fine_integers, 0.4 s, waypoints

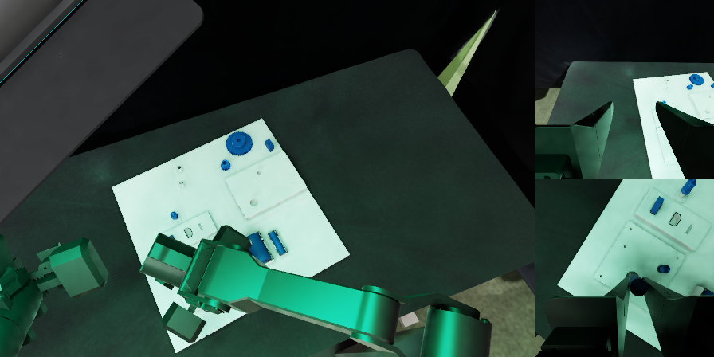R 293 71 70, 26 22 -94, 63 -77 0, 12. L 353 243 282, 75 -1 -66, 0 -100 1, 50. Camera 131 -8 757, 41 -14 -90, -36 -93 -2
29349,7119,6999,-28085,-10044,-4953,1212,35262,24288,28219,28536,31,12967,5033

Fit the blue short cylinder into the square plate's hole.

29238,7184,6126,-28043,-10133,-4914,0,35261,24293,28228,28540,28,12962,5008
